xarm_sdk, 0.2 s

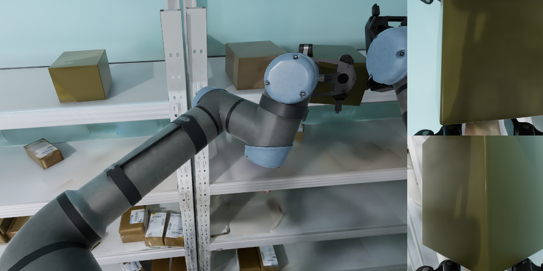R 454 -380 447, 65 10 -75, 76 -10 65, 48. L 467 -238 448, 87 -38 -32, -33 5 -94, 47. Camera -181 -5 696, 83 4 -55, 3 -100 -2
right.set_servo_cartesian([454.3, -379.6, 447.5, 139.3, -7.9, 89.3])
right.set_gripper_position(464)
left.set_servo_cartesian([467.2, -238.0, 447.9, -108.9, -5.0, -112.2])
left.set_gripper_position(456)

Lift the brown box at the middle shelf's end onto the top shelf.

right.set_servo_cartesian([478.3, -382.5, 447.5, 139.4, -8.4, 91.3])
right.set_gripper_position(461)
left.set_servo_cartesian([486.3, -247.7, 446.8, -108.7, -5.3, -111.4])
left.set_gripper_position(450)
